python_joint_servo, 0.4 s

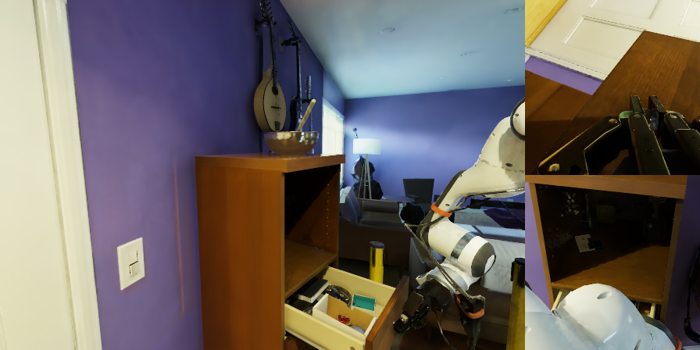R joints -9 -3 -30 -164 66 111 -81, 317 8 149, 36 83 -43, -2 47 88, 13. Camera 129 704 642, 70 -70 -12, -71 -70 -2
arm.servo_j([-0.166, -0.055, -0.520, -2.866, 1.158, 1.938, -1.416])
arm.gripper.move(0.013)

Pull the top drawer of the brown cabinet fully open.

arm.servo_j([-0.192, -0.078, -0.541, -2.890, 1.108, 1.998, -1.435])
arm.gripper.move(0.048)
